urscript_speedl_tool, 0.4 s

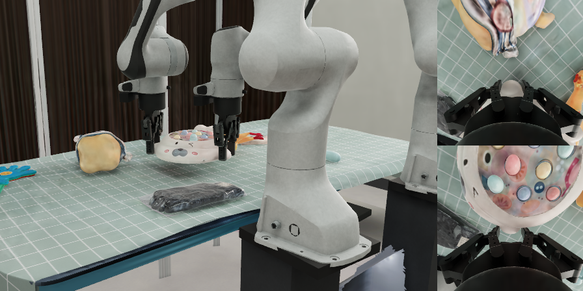R 26 334 1251, 1 100 -1, 40 0 92, 52. L -182 334 1311, 1 100 0, 16 0 99, 49. Camera 401, 0 24 97, 100 -1 0

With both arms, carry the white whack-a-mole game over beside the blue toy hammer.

speedl(in_tool([-0.120, -0.001, -0.004, 0.00, -0.01, 0.16]), a=5) # right
rq_move(221) # right
speedl(in_tool([-0.122, 0.004, -0.005, 0.00, -0.01, 0.16]), a=5) # left
rq_move(228) # left
